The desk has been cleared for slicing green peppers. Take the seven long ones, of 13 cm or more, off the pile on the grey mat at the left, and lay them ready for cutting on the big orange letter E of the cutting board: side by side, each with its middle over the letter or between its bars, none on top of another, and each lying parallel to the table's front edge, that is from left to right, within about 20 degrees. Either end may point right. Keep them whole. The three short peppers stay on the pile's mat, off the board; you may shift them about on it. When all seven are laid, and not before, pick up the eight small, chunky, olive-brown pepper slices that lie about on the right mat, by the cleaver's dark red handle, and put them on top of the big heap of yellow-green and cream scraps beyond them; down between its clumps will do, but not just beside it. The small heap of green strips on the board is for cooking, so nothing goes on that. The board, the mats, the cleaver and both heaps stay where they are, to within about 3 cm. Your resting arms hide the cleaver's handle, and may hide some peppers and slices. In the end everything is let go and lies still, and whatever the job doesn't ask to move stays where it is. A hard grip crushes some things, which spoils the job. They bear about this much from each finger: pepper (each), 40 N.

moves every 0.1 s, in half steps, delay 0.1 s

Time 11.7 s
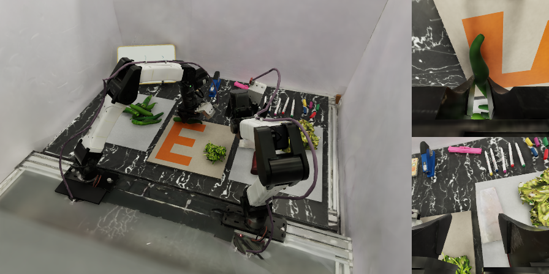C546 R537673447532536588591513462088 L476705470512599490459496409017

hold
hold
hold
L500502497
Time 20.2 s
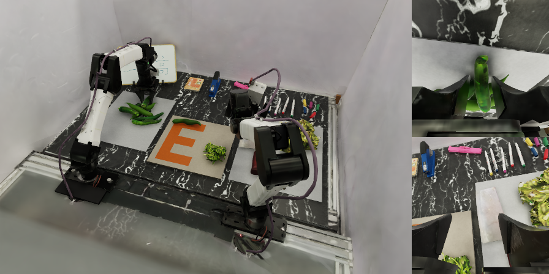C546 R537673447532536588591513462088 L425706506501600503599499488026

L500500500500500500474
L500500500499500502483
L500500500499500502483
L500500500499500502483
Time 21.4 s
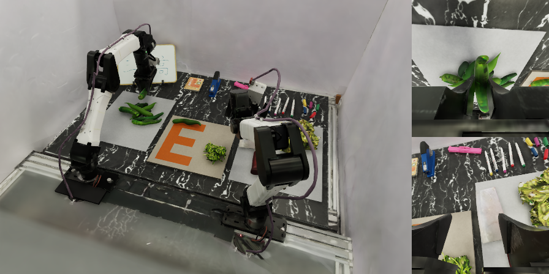C546 R537673447532536588591513462088 L430689500503600508595499467018

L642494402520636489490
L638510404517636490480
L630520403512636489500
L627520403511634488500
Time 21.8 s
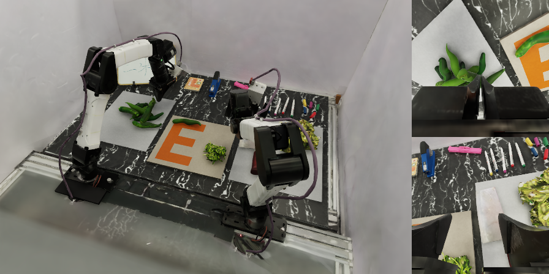C546 R537673447532536588591513462088 L449687484512599508561499421000

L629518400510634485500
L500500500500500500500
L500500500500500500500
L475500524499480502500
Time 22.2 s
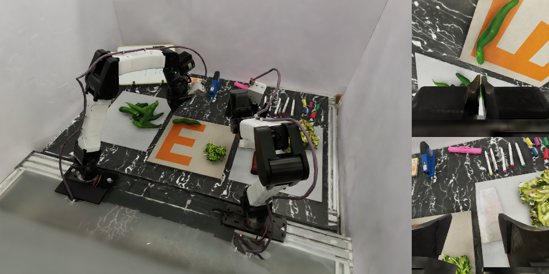C546 R537673447532536588591513462088 L464688470518598503519499402000

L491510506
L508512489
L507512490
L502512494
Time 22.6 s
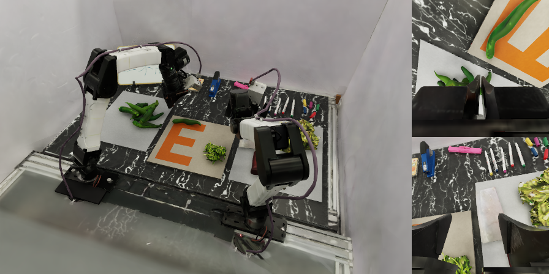C546 R537673447532536588591513462088 L461687474518598505525500403000

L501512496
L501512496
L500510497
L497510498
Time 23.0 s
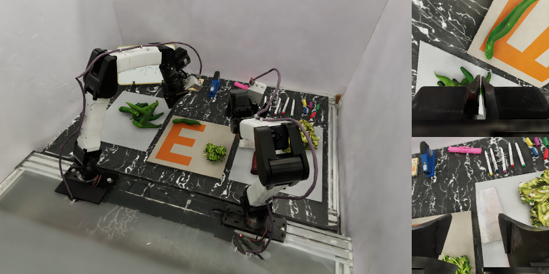C546 R537673447532536588591513462088 L461687473518598505525500403000

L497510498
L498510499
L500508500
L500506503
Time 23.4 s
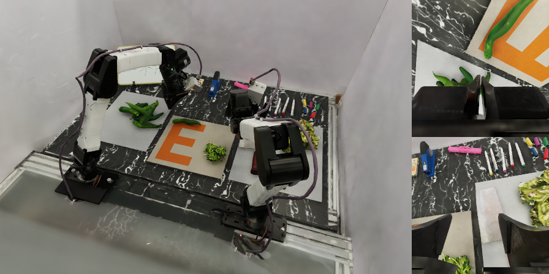C546 R537673447532536588591513462088 L461688473517598504525500403000

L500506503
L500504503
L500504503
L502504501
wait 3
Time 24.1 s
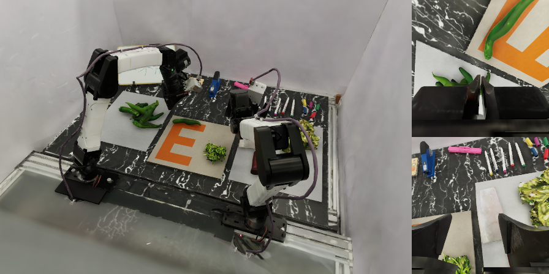C546 R537673447532536588591513462088 L461688473517599503525499403000

hold
L491494509503486495514
L483488517504472491508
L451474531507442483517
L423452546512420476508
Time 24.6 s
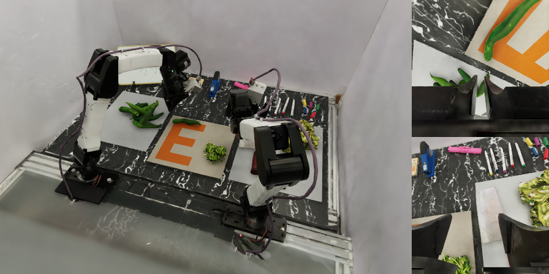C546 R537673447532536588591513462088 L460691473517599504532498405010

L401430560521406471528
L398414568529402469522
L418438557528418474516
L436470545524432480500
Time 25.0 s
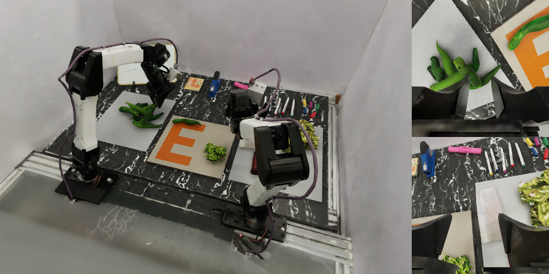C546 R537673447532536588591513462088 L444685480521596517567499425037

L460500526515458489500
L478514511509476494500
L490498510509488494500
L496484512512492494500
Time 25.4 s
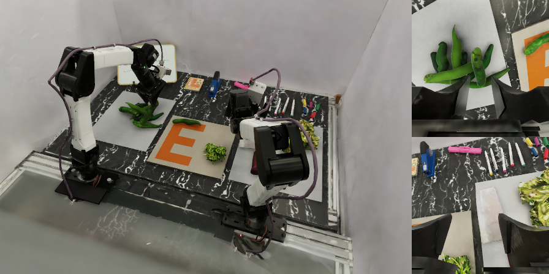C546 R537673447532536588591513462088 L437688482519595524580499441038

L497476515512494494500
L496476512511494495500
L493474510511496495500
L494474508508496496500
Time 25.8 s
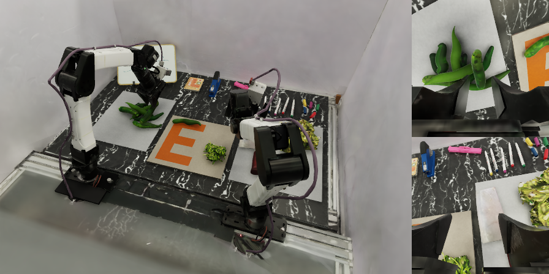C546 R537673447532536588591513462088 L438689482520595525581499441038

L494476508508496496500
L495482507507496497500
L499490504
hold
